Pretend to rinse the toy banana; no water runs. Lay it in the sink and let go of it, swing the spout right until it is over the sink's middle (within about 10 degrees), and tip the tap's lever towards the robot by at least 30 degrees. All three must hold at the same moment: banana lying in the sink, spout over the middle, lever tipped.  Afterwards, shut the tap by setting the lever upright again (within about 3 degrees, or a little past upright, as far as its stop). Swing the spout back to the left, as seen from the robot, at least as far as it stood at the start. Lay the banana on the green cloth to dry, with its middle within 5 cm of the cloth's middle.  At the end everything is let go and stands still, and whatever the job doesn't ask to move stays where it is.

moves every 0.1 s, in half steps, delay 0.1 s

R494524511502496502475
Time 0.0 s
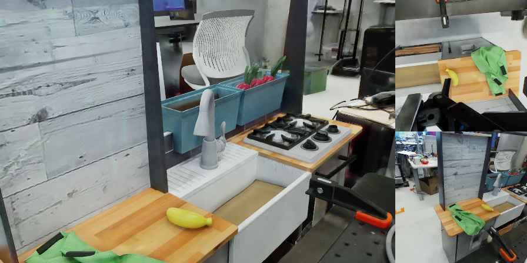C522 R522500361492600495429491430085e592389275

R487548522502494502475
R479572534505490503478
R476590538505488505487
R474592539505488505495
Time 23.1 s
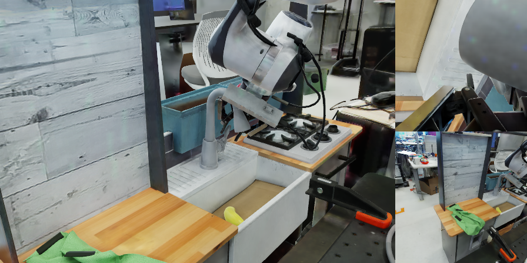C522 R521592472467588535412458523036e559476354

R517494477
R519494479
R517492479
R514488484
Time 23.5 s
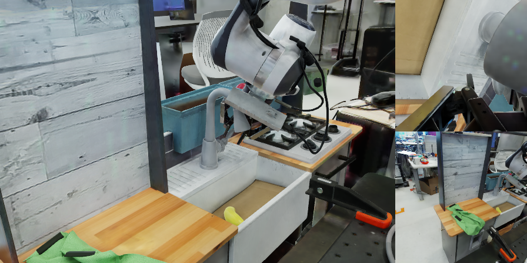C522 R522594470467588534412458523036e560475354

R510484486
R508484489
R509482491
R507482491
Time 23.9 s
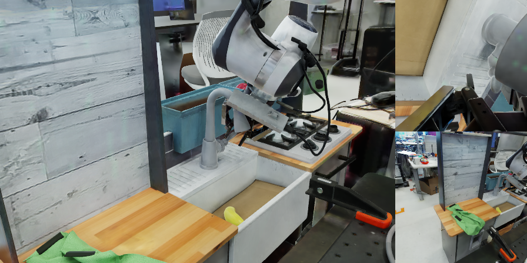C522 R523594469466588534412458523036e560474354

R507482491
R506486489
R506494487
R504502485
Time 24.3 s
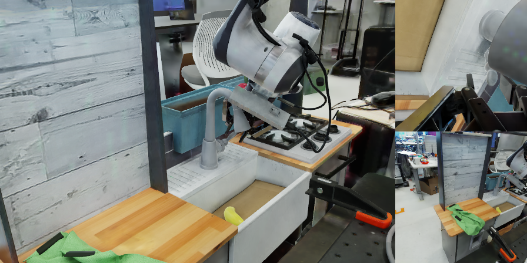C522 R523591470466587536412457521036e561472354

R502508489
R501508494
R500506500
R501502504
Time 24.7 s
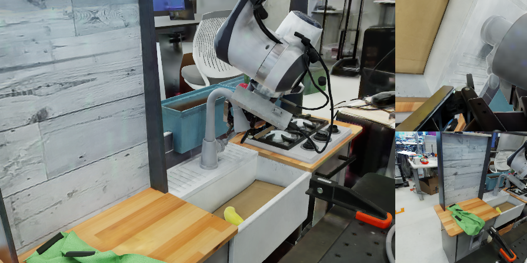C522 R524592468466587534412457521036e561470355

R499500506
R499500506
R499500506
R499500506
R499500506
R499500506
R499502504
R499502504
R500504502
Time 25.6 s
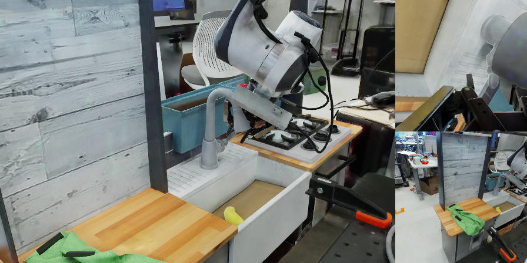C522 R524591468466587535412457521036e561470355

R500504502
R500506500
R500506500
R494504501500502498489
R488502500500502498489
R479492509500502498492
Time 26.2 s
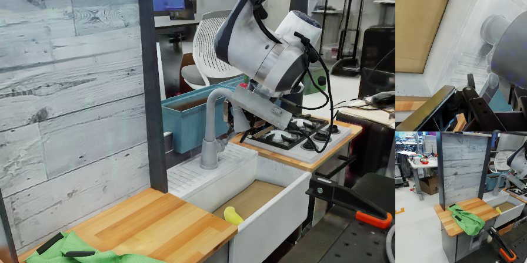C522 R523591468466587535412457521029e561470354

R478486516
R473482522
R470480525
R467482523
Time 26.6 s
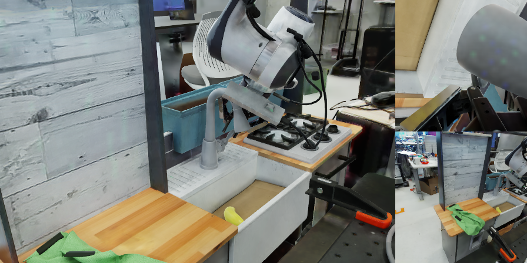C522 R520589470467587536412458521025e558470354

R457480523
R449480520
R450484514
R465496510
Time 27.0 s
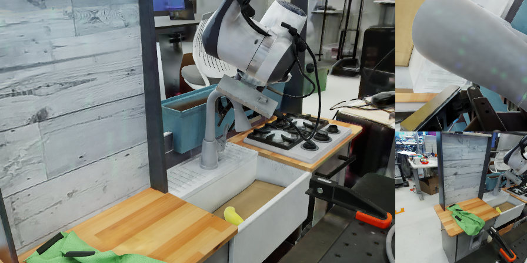C522 R516586473467587536412458522025e557472353

R479504507
R489506506
R493504505
R492500503
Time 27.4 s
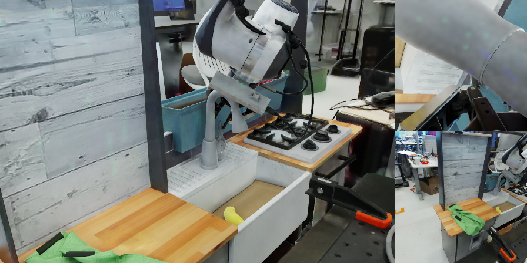C522 R513585474467587536412458522025e555474352

R490498504
R490490504
R490484504
R496474501
R500464498
R522452484
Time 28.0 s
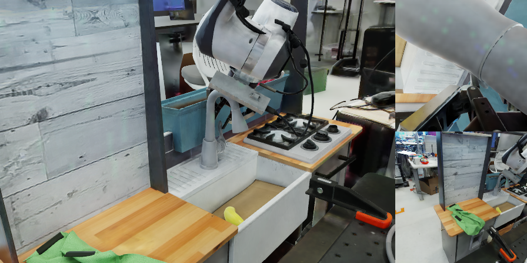C522 R513585475467587536412458522025e556474352

R542444469
R562450446
R575462423494498501500
R580472406494496501500
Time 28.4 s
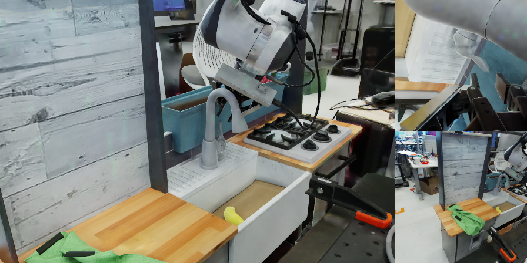C522 R519580475468587538412458522025e557467353

R577476395494496501500
R571476388494494501500
R556474394494494499500
R519474390492494499500
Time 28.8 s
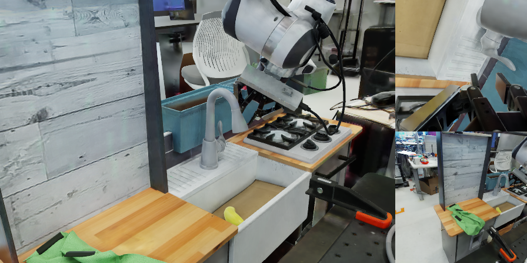C522 R530579466467587537413457523025e564455354

R484472387491496497500
R452474388489496498500
R434476391489496496500
R424476405487498494500
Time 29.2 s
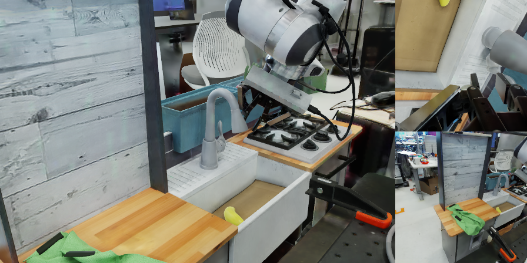C522 R529579454467588534412458524025e565447352

R418478418487502492500
R419478438487504492500
R418482452487502492500
R432484466487502494500
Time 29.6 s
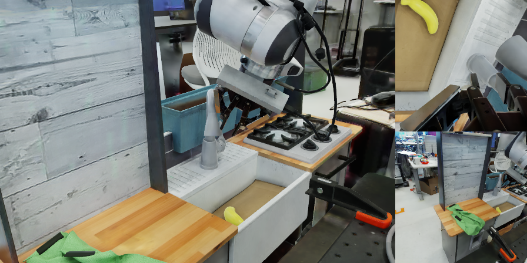C522 R515578445469590530411462526025e556444348

R449486482487500496500
R485496482491492493535
R517508479494482489535
R545526467496472485533
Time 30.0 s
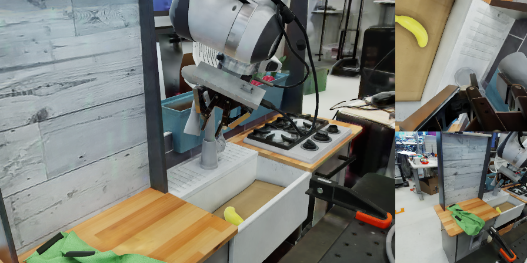C522 R507577442472592526410465526031e548443344

R560540454497462478524
R562550444496454476516
R559556440498450474508
R546562442498450474500
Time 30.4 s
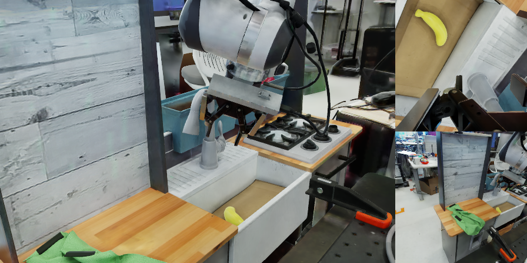C522 R514582438477595522404474511060e549444344

R536564448500448474500
R527570453502448473500
R522572458504448473500
R515582469504454475500
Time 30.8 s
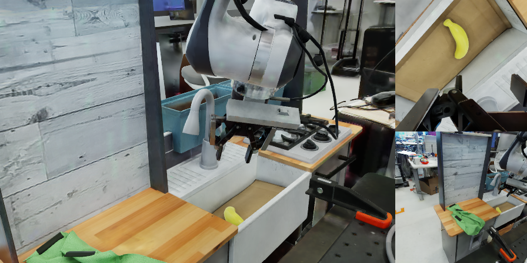C522 R519592431484597517402486488060e548447345

R509586480503460479500
R505582493503466483500
R503566504504474487500
R500556512505480491500
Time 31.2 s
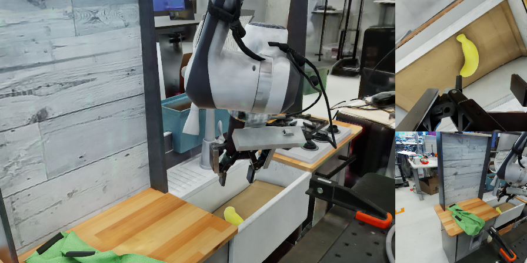C522 R521603427490598515404495471060e545455346

R499546516503484493500
R497540517503488495500
R496536515503490495500
R498532511501490496500
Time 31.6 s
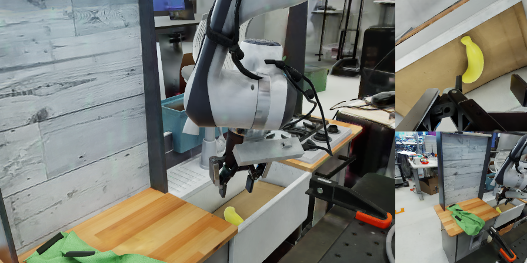C522 R521610428492599515406498466060e544461346

R497528509501490496500
R497526507502492498500
R497524507502492498500
R497524505500492498500
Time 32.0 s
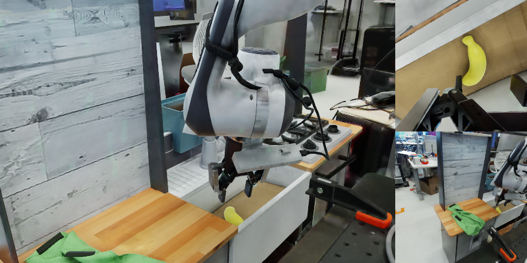C522 R521614429493598516407499464060e544465347

R499518504500492498500
R499512504500492498500
R500508502500494498500
R500506502500494498500
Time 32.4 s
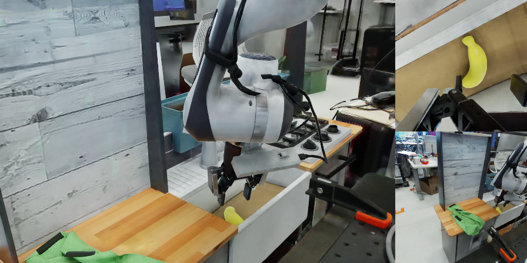C522 R520616429493598516407499463060e544468347

R502504500500494498500
R502504500500494498500
R502504500
hold
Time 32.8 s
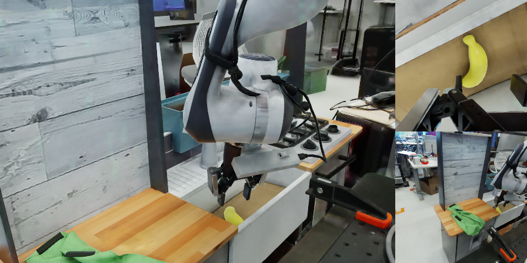C522 R520616429493598516408500462060e544468347

hold
hold
hold
hold
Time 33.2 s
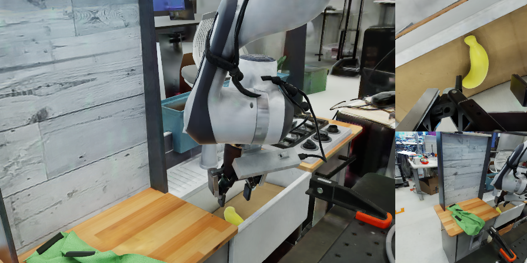C522 R521616430494598516408500461060e544469347

hold
R497500496
R497500496
R497500496
R496518501
R496538503
R495556507
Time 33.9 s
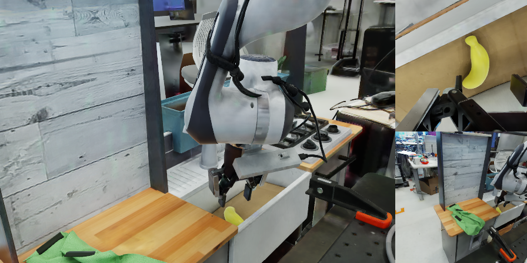C522 R521617430494599516408500461060e544470347

R496568511
R494568515
R495564517
R493548517
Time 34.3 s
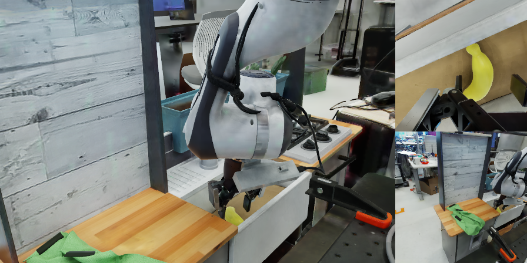C522 R521625430494599515409500459060e545477347

R493534517
R494520513500504500460
R494512511500504500460
R497506509500504500460
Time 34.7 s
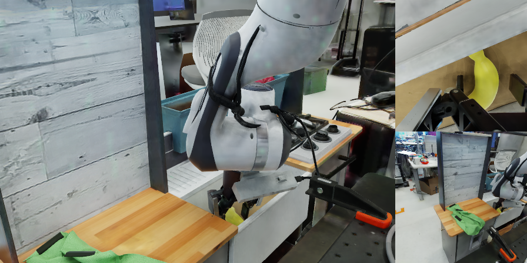C522 R520631431493599515409500459053e546484347

R499502508502506500460
R501502506502506498460
R501502504502506498469
R503502504500504498474
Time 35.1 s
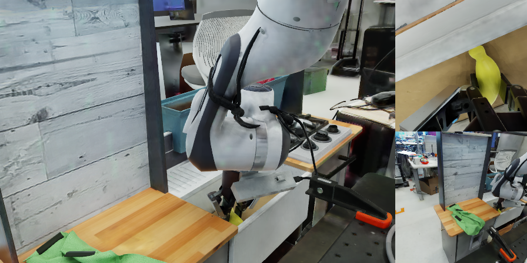C522 R520631431492599515409499459026e546485347

R502502502500504498475
R506472497500502498475
R507444491
R507408483
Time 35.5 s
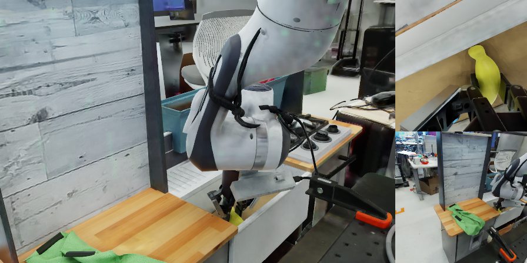C522 R520630432493599515408500461025e546484347

R508378474
R507392470
R509418466
R511448464
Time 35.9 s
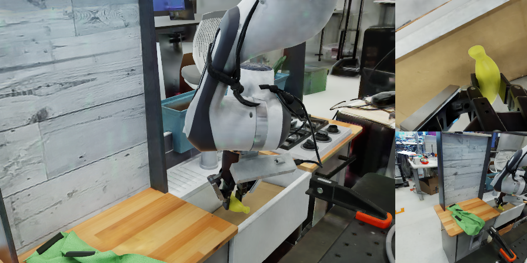C522 R520620434493598516408500462025e545475347

R511472464
R509482468
R506482475
R502484477
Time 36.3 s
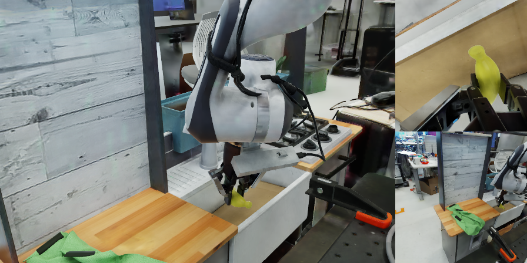C522 R520616432494599516408500462025e545470347

R504490477
R507498479
R508506485
R507508491
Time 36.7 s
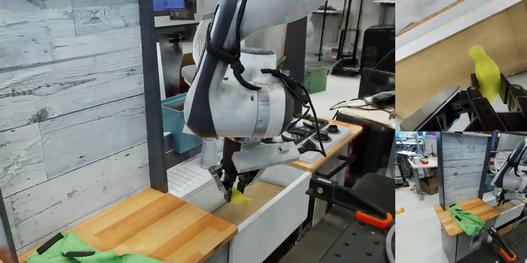C522 R520614430494599515408501460025e544466347

R502508500
R499506504
R497504507
R497504509
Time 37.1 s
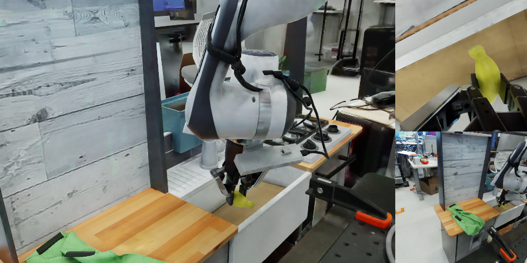C522 R521614428494599515408500461025e544466347

R497504509
R497504509
R497504509
R497504507
R499504504
R498506502
R500506500
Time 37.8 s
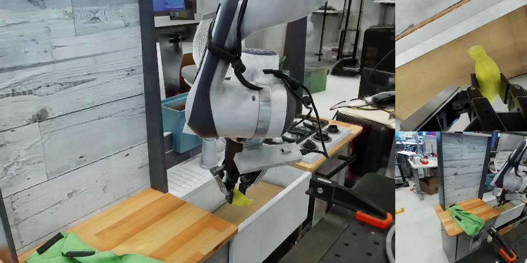C522 R521614429493599515408500461025e545466347

R500506500
R500506500
hold
hold
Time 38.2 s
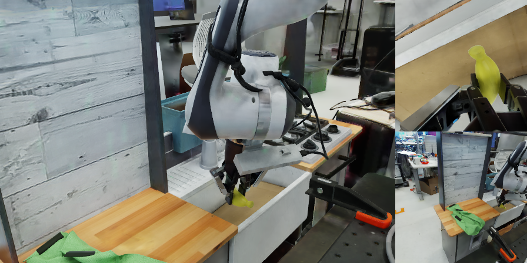C522 R521615429493599515408500461025e545466347

hold
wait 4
R503472493
R504444489500496500490
R500404476500492500490
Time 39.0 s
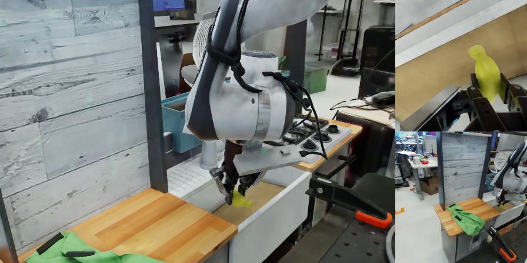C522 R521615430493599515408500460025e545466347

R498368460500488500490
R474362427500482502490
R454368398500474502490
R463404405500480500490
